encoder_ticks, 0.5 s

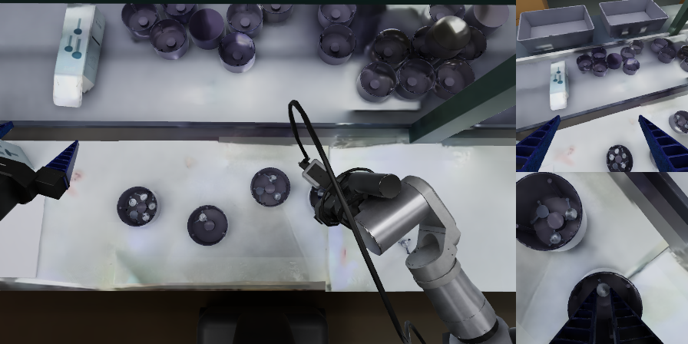R joints -28 -32 26 -101 -40 83 -103, 383 -148 38, 23 27 -94, 76 -65 0, 19. L joints -13 46 30 -131 60 88 84, 438 317 341, 77 -23 -59, -27 -96 2, 103. Camera 302 -2 859, 16 0 -99, 0 -100 0
1730,1679,2339,899,1588,2993,875,19,1895,2577,2384,560,2730,3046,3002,103

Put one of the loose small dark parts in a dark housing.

1723,1698,2355,955,1601,2958,857,34,1895,2577,2384,560,2730,3046,3002,103
